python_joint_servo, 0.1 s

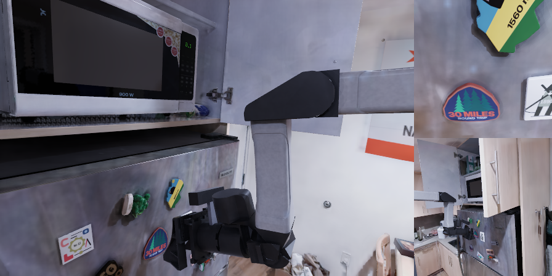R joints 11 186 88 79 8 11, 518 81 -289, 95 3 -32, -1 -99 -13, 68. Camera 179 420 69, 62 -77 -17, -77 -63 6
arm.servo_j([0.186, 3.245, 1.532, 1.380, 0.147, 0.187])
arm.gripper.move(0.068)

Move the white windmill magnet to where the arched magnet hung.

arm.servo_j([0.113, 3.163, 1.441, 1.358, 0.087, 0.117])
arm.gripper.move(0.069)
